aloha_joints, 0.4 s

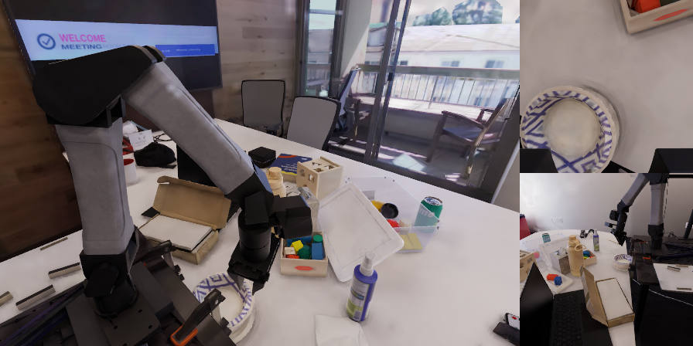R joints -36 98 45 -35 -19 -59, 203 -123 144, 22 26 -94, 40 -90 -15, 26. Camera -31 -405 592, 63 64 -44, 70 -71 -2
[-0.633, 1.716, 0.786, -0.618, -0.338, -1.027, 0.35]

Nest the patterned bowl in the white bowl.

[-0.659, 1.700, 0.877, -0.793, -0.371, -1.074, 0.35]
